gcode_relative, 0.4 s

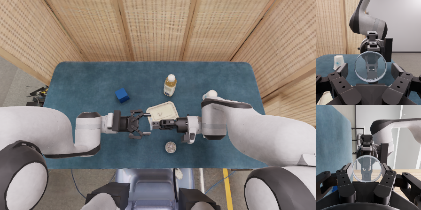R 406 20 169, -8 100 0, 0 0 100, 56. L 411 43 167, 8 -100 0, -100 -8 0, 80. Camera 254 -7 852, 35 2 -94, 8 -100 0

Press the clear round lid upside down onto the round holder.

T1 G91 G1 X-0.3 Y-0.6 Z-0.6 A0.0 B0.0 C0.0 S15.8
T2 G91 G1 X0.0 Y0.0 Z0.0 A0.0 B0.0 C0.0 S79.8
